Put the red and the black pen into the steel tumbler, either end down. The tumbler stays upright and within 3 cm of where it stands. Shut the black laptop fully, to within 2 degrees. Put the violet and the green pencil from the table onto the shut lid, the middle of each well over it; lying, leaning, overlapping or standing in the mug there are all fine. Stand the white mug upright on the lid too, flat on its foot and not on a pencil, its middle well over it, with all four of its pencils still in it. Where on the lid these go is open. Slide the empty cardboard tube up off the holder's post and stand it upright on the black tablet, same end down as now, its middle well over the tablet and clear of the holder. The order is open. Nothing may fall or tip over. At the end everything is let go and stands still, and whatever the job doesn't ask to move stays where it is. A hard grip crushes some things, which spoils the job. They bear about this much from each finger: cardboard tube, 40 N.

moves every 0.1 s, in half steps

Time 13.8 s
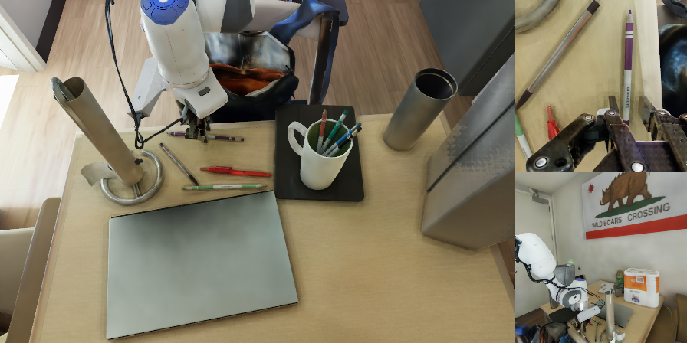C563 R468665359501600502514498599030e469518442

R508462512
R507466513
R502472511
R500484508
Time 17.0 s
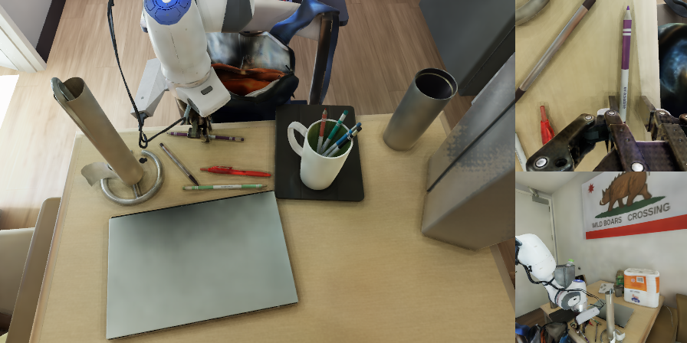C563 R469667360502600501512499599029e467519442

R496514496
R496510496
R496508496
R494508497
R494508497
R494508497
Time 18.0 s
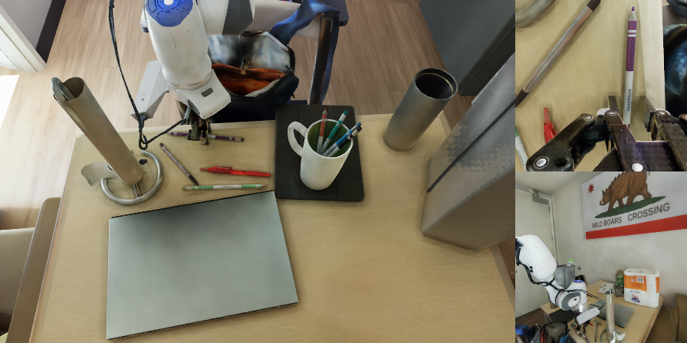C563 R468667359501600500512500599029e468520441

R498508504
R498508504
R498508504
R498508504500500500470
R498508504500500500470
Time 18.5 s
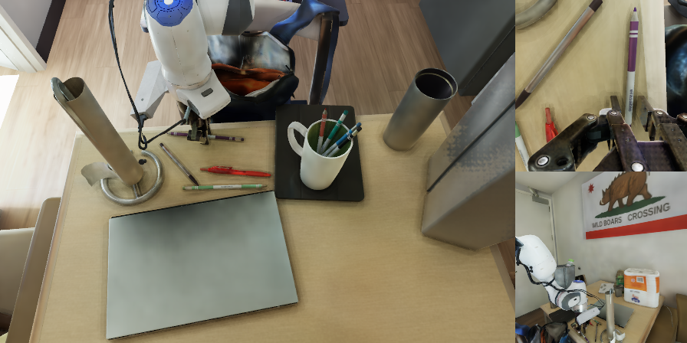C563 R468667358501600499512501599021e468520441

R500508506501500499474
R502508511504500499484
R502508514504500499493
R502508514504500499493
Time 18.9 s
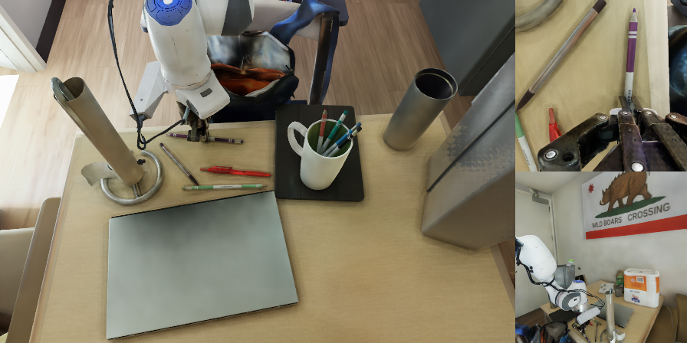C563 R468667357500600498512502599007e468520441

R502508514504500499493
R502508514
R502508514
R502508514
R502508514
R502484514
R501458513
R501434513
R501408513
R504412510
R505424511
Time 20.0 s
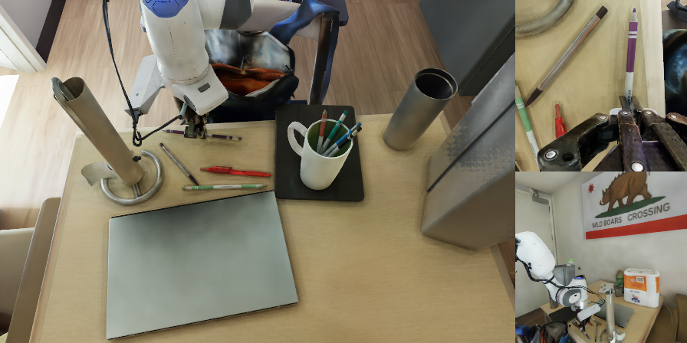C563 R467662357499600499512501599007e469518443

R509444516
R511458520
R511464520503500494493
R511464517503500494493
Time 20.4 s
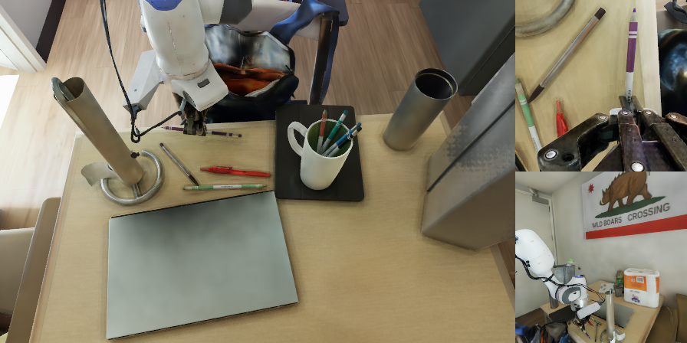C563 R467660358499600500513500599007e469516444

R508466514
R504472510
R501484507
R500496503
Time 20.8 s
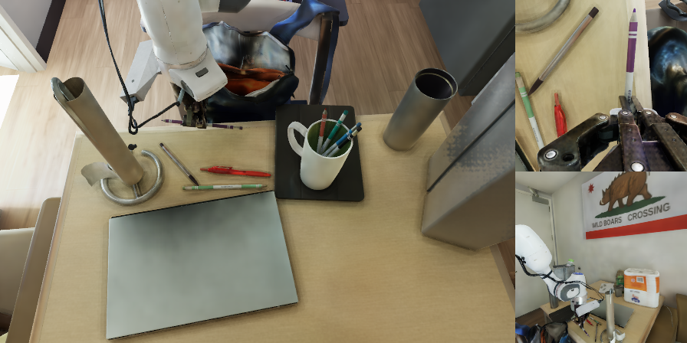C563 R468655359501600500512500599007e469513447

hold
R500508497
R500506494
R500506494
R499506493
R499506493
R499506493
R499506493
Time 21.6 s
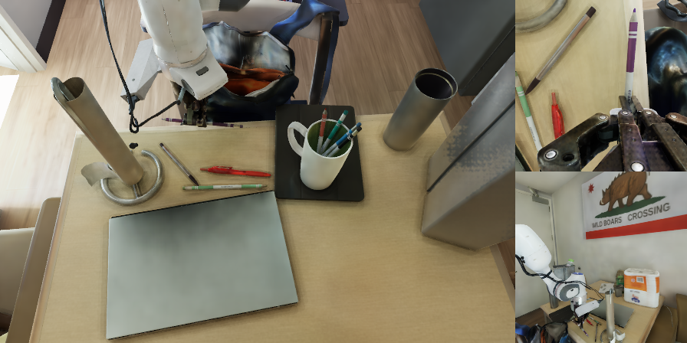C563 R468655360501600501512499599007e469512447

R499504493
R500504492
R499502493
R499502493
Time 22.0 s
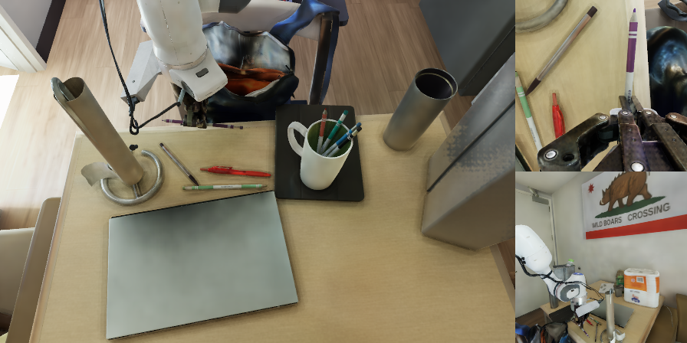C563 R468656360501600501512499599007e469513447

R499500496
hold
hold
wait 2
R508500471494496500493
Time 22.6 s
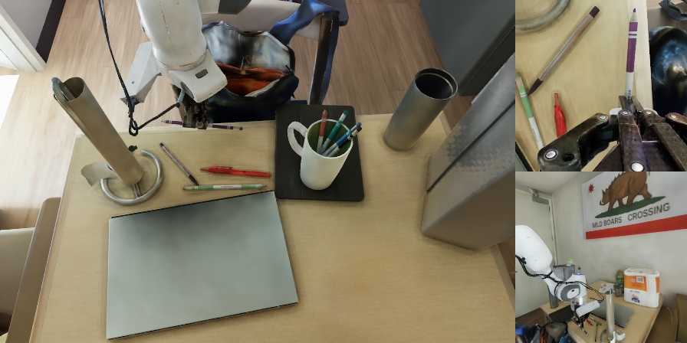C563 R468656359501600501512499599007e469513447

R515500442492494500493
R521502417489490500493
R527504403489488500493
R529508396489488500493
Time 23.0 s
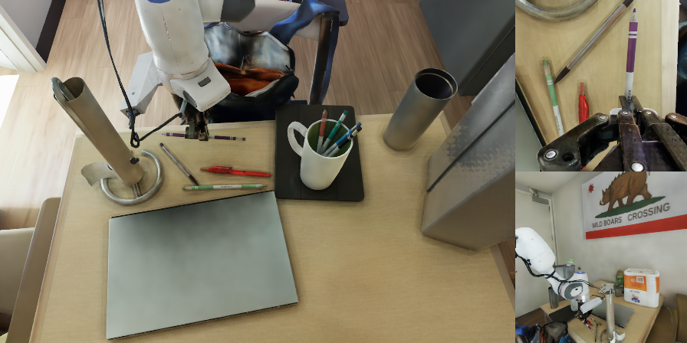C563 R470655349502600495508505600007e469517443

R526510396489488502493
R523510396489486502493
R522510397489486502493
R519510397490486504493
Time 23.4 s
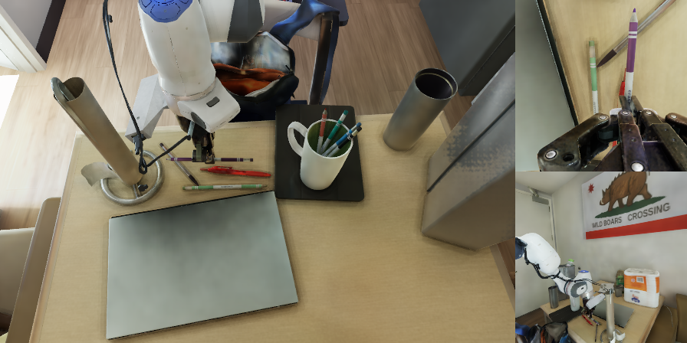C563 R474655334503599489502511599007e470523438

R519508397490486504493
R520508396490486504493
R519508397490486504493
R519508397491486505493
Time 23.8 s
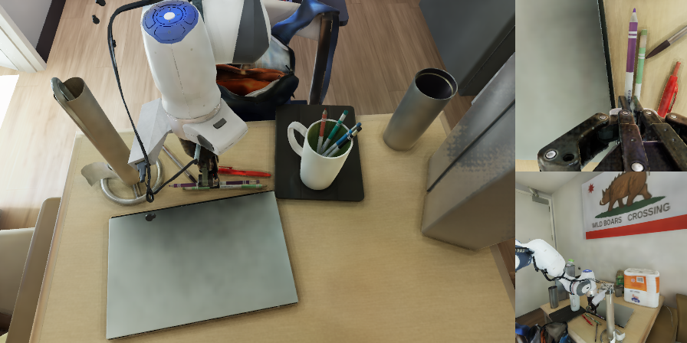C563 R477655320504598482496518598007e471532433

R519510394491486505493
R520510396491486505493
R515510423494490505493
R511512430496490504493
